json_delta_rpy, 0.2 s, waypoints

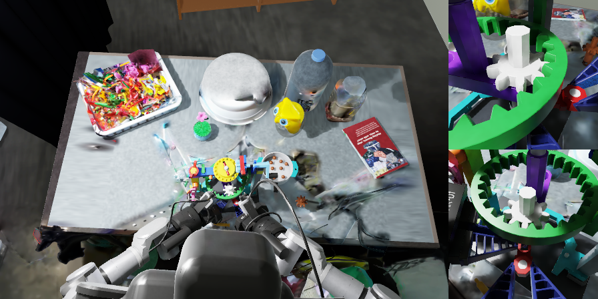R 358 -64 141, 63 54 -56, 66 -75 2, 18. L 396 -28 108, 63 -71 -30, -75 -66 -1, 12. Camera 39 -12 1326, 40 0 -91, 5 -100 2

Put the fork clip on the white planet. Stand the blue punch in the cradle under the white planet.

{"right": {"position": {"x": 2.3, "y": 1.9, "z": -0.3}, "rotation": {"roll": 0.6, "pitch": 0.4, "yaw": -0.6}, "grip": 0.03}, "left": {"position": {"x": 0.0, "y": 0.0, "z": -0.1}, "rotation": {"roll": 0.1, "pitch": -0.1, "yaw": 0.0}, "grip": 0.00}}
